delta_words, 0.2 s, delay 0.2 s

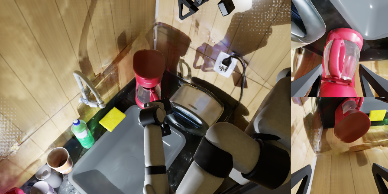R 144 436 633, -26 95 16, -62 -4 -78, 89. L 47 810 487, -4 81 58, -96 14 -26, 53. Camera 1064, 0 83 55, 100 0 0

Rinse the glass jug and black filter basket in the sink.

L right 10 away 5 tipnear 7 cw 1 tipleft 4
